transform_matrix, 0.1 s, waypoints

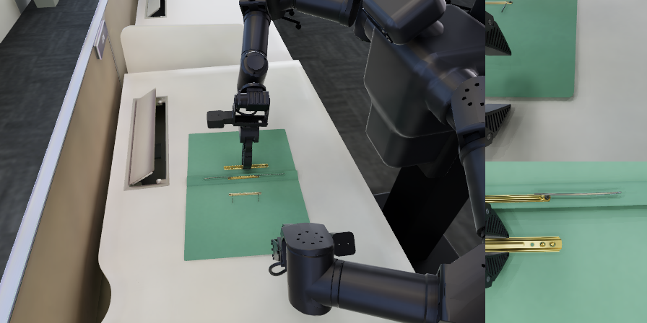R 370 -142 15, 4 0 -100, -10 -99 0, 16. L 325 188 30, -5 -60 -80, 8 79 -60, 54. Camera 530 667 833, -13 -70 -70, -98 18 0
right matrix: 0.994 -0.100 0.037 0.370 -0.100 -0.995 -0.001 -0.142 0.037 -0.002 -0.999 0.015; gripper: 0.016
left matrix: -0.996 0.076 -0.050 0.325 0.091 0.795 -0.600 0.188 -0.006 -0.602 -0.798 0.030; gripper: 0.054

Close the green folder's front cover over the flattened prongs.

right matrix: 0.995 -0.098 0.031 0.370 -0.098 -0.995 0.003 -0.142 0.031 -0.006 -1.000 0.014; gripper: 0.010
left matrix: -0.995 0.078 -0.054 0.320 0.095 0.795 -0.598 0.186 -0.004 -0.601 -0.799 0.025
